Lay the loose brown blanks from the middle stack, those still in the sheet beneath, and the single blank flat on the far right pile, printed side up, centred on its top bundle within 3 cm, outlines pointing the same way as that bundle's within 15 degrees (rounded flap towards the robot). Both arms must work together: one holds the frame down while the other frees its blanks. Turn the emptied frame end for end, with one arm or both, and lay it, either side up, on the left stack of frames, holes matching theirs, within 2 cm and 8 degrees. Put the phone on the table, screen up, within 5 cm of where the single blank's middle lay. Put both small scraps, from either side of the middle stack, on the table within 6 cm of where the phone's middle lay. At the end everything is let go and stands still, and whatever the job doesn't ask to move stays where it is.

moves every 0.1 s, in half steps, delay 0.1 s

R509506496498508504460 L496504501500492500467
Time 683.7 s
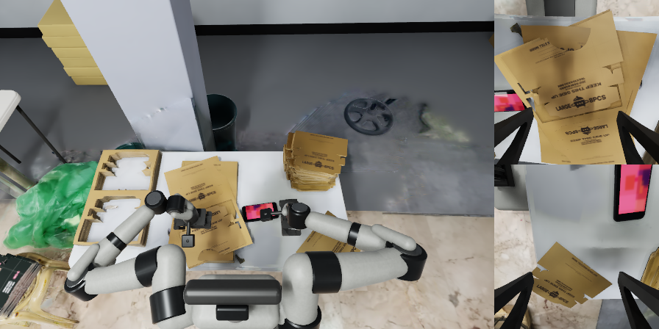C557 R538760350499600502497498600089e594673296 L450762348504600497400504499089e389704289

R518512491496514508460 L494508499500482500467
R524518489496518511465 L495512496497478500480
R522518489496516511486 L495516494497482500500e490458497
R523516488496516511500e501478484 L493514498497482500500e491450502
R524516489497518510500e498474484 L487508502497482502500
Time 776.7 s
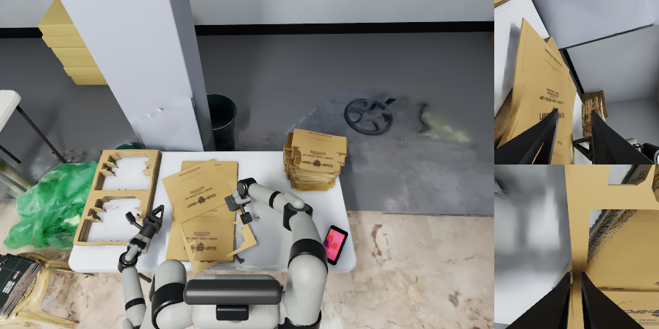C557 R487804390490598519411500454011e539703335 L409778376533509594530405499034e423749255

R544496479500468500490
R537498480498474501490
R531498485498480501490
R517502490500486507490
R510506493501490514490
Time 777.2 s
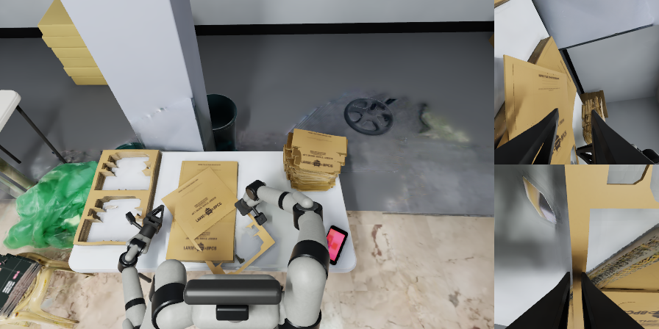C557 R496804386486598516423499436011e546700334 L409778376533509594530405499034e423749255

R504508495500494517490
R501512492499498518490
R496512491498498521490
R497512492498498521490
R498510491498500514490
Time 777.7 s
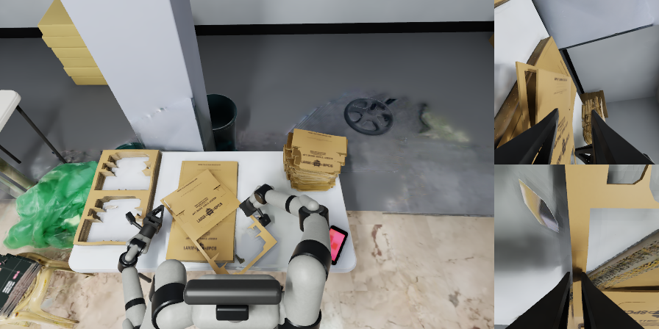C557 R497806385470594516427488432011e550702332 L409778376533509594530405499034e423749255

R500512493498500514490
R500514493498500517490
R500512493498500514490
R501508492
R501506492
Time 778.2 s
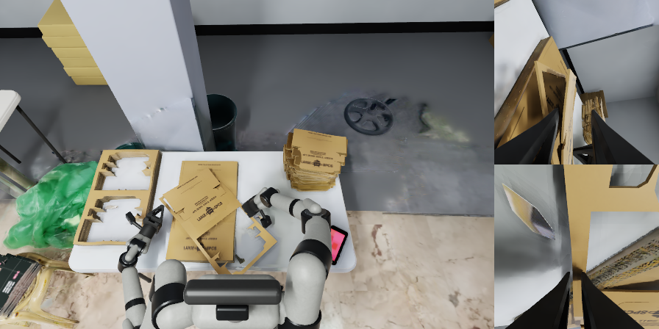C557 R496808385459590516429480432011e552704331 L409778376533509594530405499034e423749255

R501506492
R501506492
R501506492
R501506492
R501506492
R501506492
R501506492 L503506510502500499490
R501506492 L507512520502498499490
R501506492 L509512526502498499494
R501506492 L510504530
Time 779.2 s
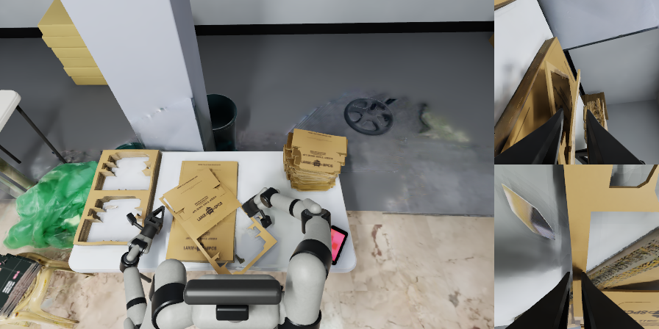C557 R496808385459590516429479432011e552704331 L409781378531510594529404501024e423750257

R501506492 L507502530504498499500
R501506492 L511498532
R501506492 L511496529
R501506492 L507494530
R501506492 L508494531
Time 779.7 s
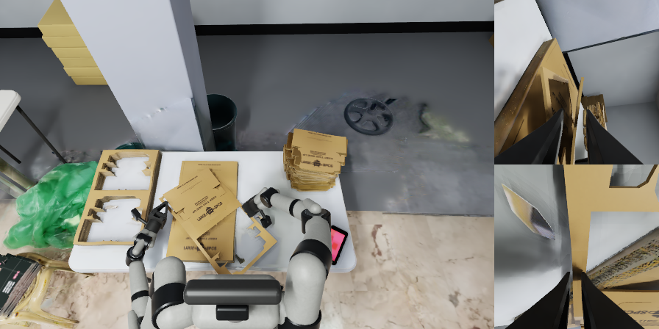C557 R496808385459590516429479432011e552704331 L411782384530509595528404500024e424751262

R501506492 L510496530
R501506492 L510496530
R501506492 L511496529
R501506492 L511496529
R500506493 L511498522
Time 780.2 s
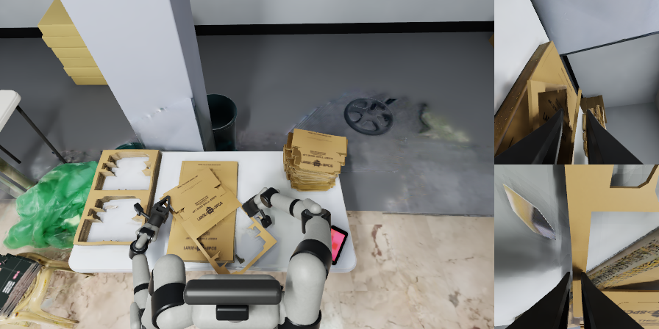C557 R497808386459590516429480432011e552705331 L412782391530508595528404499024e424751267

R498506491 L507502512500502500476
R497504492e506510495 L505502506500502500476
R497504492 L504500505501502502490
R496504488 L504496505
R496502491 L504498502
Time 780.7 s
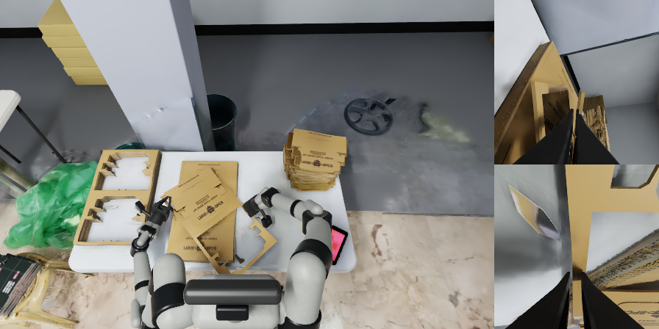C557 R497808386458589517429479433011e553705330 L413783392530508595528404500003e423751269

R494502492 L504498502
R497500492498498491490 L504490502
R497496492498500484490 L507484502
R500496493498498484490 L506486501
R499496496499498486490 L507480502
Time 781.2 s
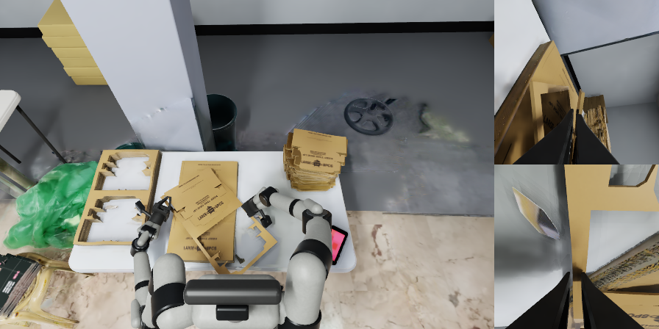C557 R497808386464592517427484434011e553705331 L413783392530509595529404500003e424751269

R498494497499498486490 L508478504
R496492498499498486490 L510476503
R496492498499498486490 L510474503
R496492498499498486490 L510472503
R494490499500496487490 L509472506
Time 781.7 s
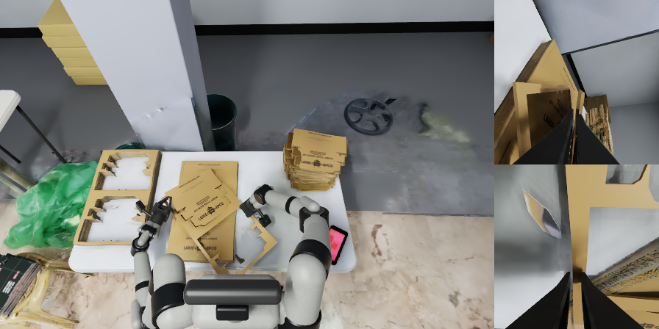C557 R498807385476596516425492434011e550703332 L414782392530511595531405502003e424751268

R494490499500498490490 L509472506505502496498
R494492499500498490490 L507476502
R496492501499498488490 L507478502
R496492501500498487490 L506480501
R498492501499500488490 L506482501
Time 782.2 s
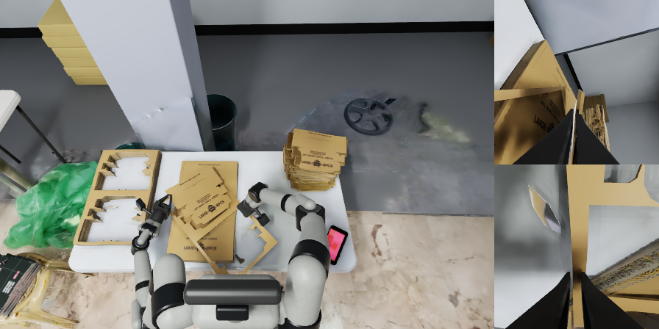C557 R497806385485598516426499432011e547701333 L415779393531509595530405500003e424751268

R502492503500500487490 L504480502
R505492504500500487490 L506480501
R505492504500500487490 L506480501
R506494505500502487490 L506482501
R505494506501502492490 L503486500
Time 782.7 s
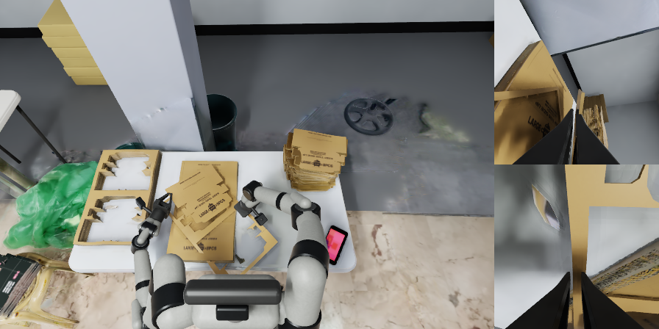C557 R497805384494599515427506432011e544701334 L415776393531509595530405499003e424751268

R505496506 L504488499
R508496507 L502488499
R508498507 L503490500
R508496507 L503490500
R508496507 L503492500
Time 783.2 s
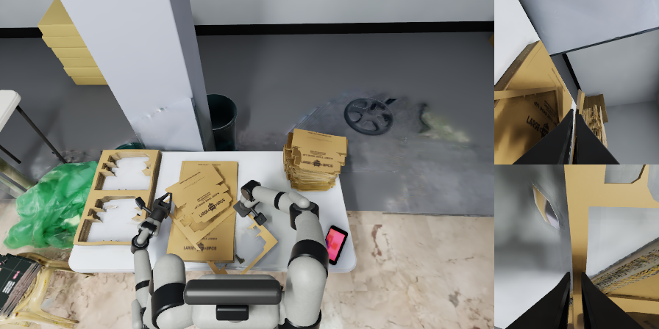C557 R496805384495599515427507433011e543700334 L416775393531509595530404499003e424752268

R506498505 L502494499
R506500505
R505500504
R505500504
hold
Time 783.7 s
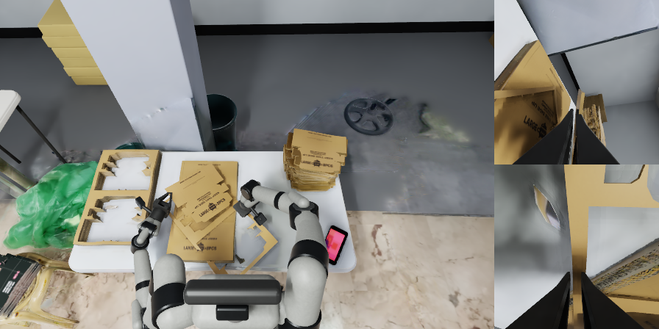C557 R497805384496599515426507433011e543700334 L416775393531508595529404499003e425752268

R501498502500500500520
R501500502500500500520
R500500500500500500517
R496498498
R496498498
R496498498
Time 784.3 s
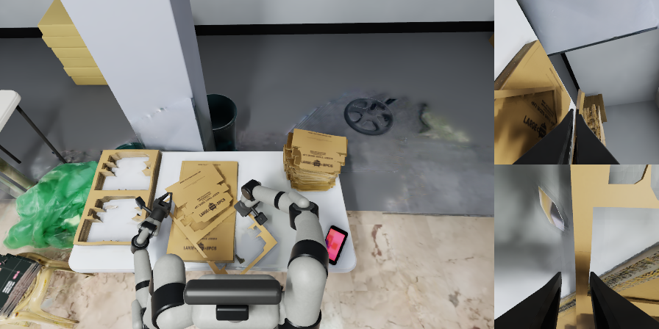C557 R498805385497599515426508433029e543700334 L416774393531508595529404499003e425752268

hold
R497488500
R499476498498502501500
R500468500498504501500
R503478500
R504482499497514502500
R505480496492526506500
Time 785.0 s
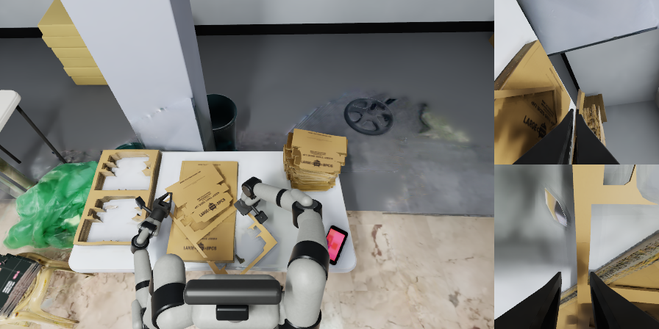C557 R498800384497599514424507435029e545697335 L416774393531508595529404499003e425752268

R509482496490528507500
R510486497492528506500
R511490494491532504500
R508490494490536507500
R508490494489536508500
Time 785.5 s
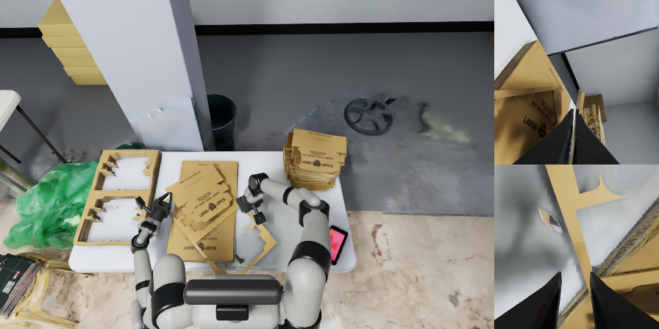C557 R500797383496600508411500454029e549696334 L416774393531508595529404499003e425752268

R511492494489538508500
R511492494489538508500
R511492494489538508500
R511492494489540508500
R511492494488540507500
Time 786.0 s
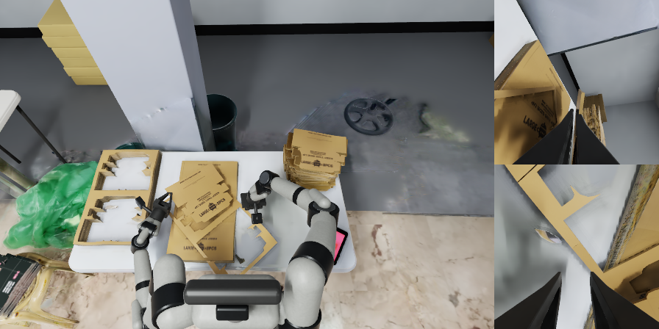C557 R503794381490600499402490485029e556695332 L416774393531508595529404499003e425752268

R511492494488538507500
R511492494489538508500
R511492494489538508500
R514494495488538507500
R512494493488538507500
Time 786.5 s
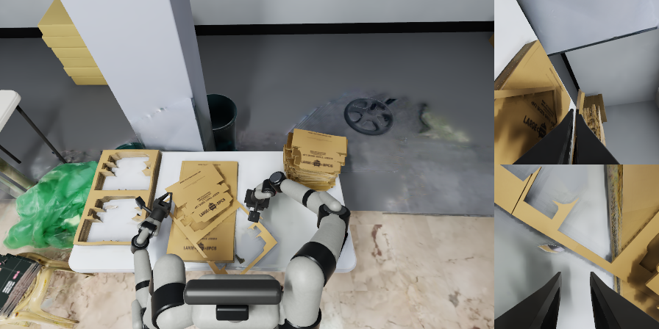C557 R506791379482598493404484523029e563694329 L416774393531508595529404499003e425752268

R511492492488538507500
R513494490486538508500
R514494492486538508500
R514496489485538506500
R512496489485536506500
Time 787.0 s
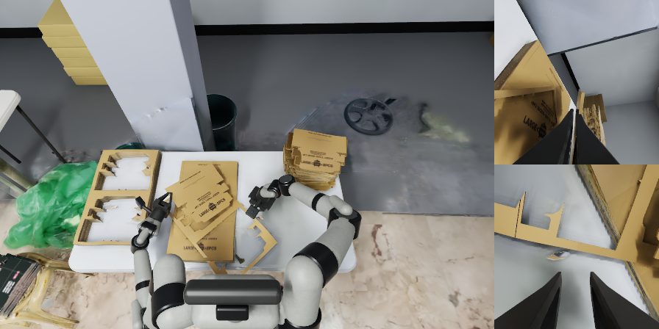C557 R508789378473596490417482552029e569693326 L416774393531508595529404499003e425752268

R510496490486536508500
R512496489484536509500
R511496492484536509500
R511496492484536509500
R507494492483534510500
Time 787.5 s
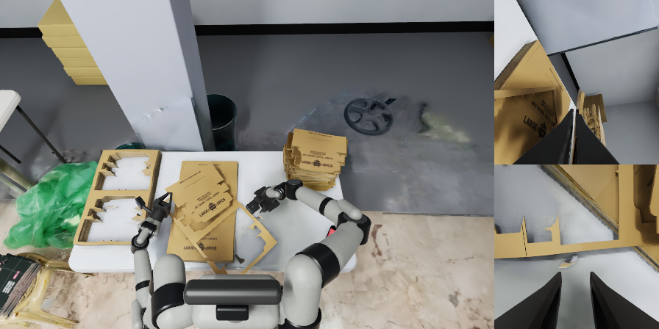C557 R511786376462592488441486580029e575692322 L416774393531508595529404499003e425752268

R506494495484534512500
R508494497484534512500
R506494495484534512500
R506494495484534512500
R505494496484534512500
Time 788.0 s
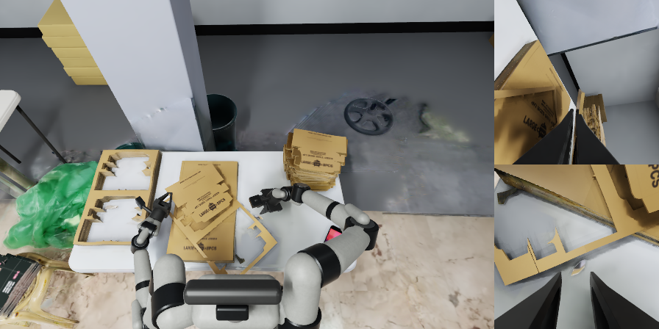C557 R512785374451586487465494593029e579692318 L416774393531508595529404499003e425752268

R505494496482532513521
R505494496482532513521
R505496496482532513512
R505496496482532516500
R505496496482532516500
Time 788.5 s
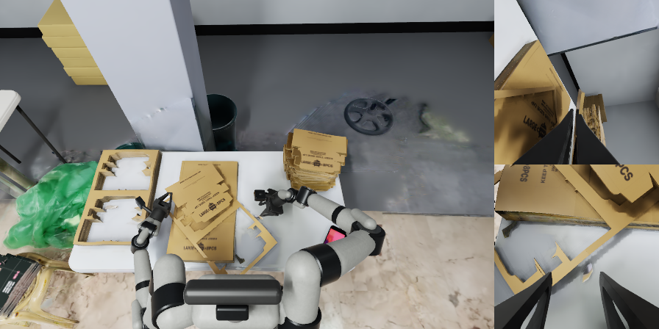C557 R513782373438578490492506600049e583692315 L416774393531508595529404499003e425752268

R506496495482532516500
R504496495480530517500
R505496496480530517500
R505498496484526515500 L511500502499498496498
R502500496485522514500 L523498501500498493498
